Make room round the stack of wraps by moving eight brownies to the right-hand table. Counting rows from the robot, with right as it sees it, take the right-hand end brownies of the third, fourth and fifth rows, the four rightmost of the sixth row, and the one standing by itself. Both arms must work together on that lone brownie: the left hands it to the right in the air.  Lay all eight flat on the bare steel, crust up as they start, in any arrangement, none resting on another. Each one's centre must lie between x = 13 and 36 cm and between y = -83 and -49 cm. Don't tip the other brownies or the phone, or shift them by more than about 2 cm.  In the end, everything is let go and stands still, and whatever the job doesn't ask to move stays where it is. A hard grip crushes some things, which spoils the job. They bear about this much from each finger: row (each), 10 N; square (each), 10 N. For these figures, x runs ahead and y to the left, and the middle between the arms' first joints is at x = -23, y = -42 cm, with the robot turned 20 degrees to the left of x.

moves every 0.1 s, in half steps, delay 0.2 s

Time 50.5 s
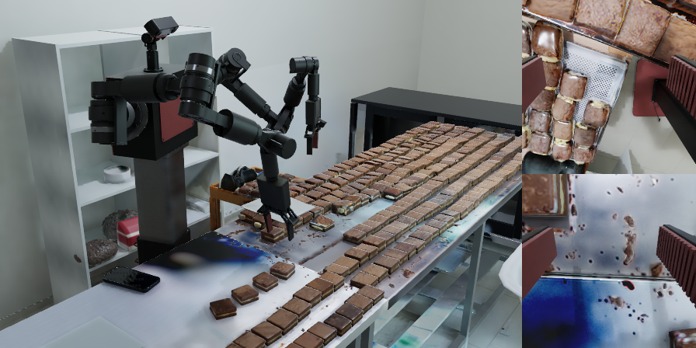C520 R513700656514596525578505438073e460572576 L551680798501600498468499405087e523653836

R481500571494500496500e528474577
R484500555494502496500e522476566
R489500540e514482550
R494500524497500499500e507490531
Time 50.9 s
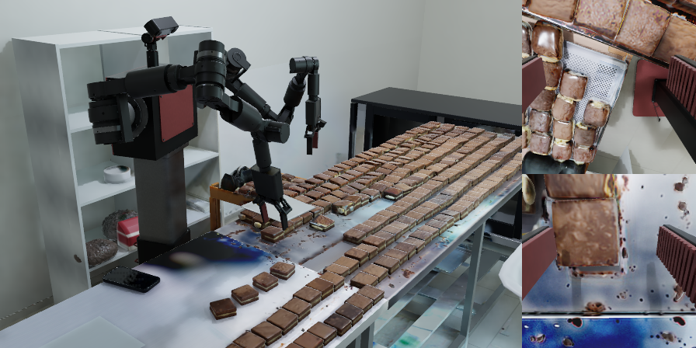C520 R509700671517596521576501435073e467567590 L551680798501600498468499405087e523653836

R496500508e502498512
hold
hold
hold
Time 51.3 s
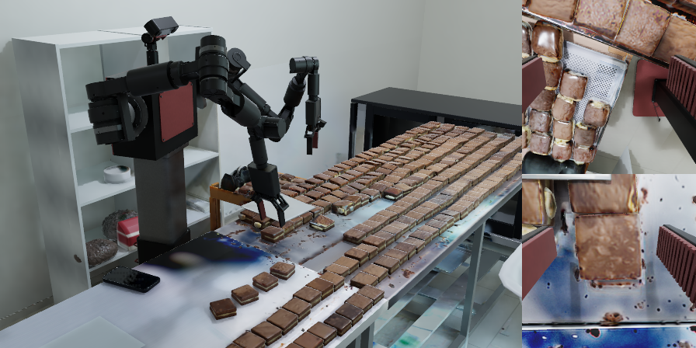C520 R508700674517596520576500435073e468565595 L551680798501600498468499405087e523653836

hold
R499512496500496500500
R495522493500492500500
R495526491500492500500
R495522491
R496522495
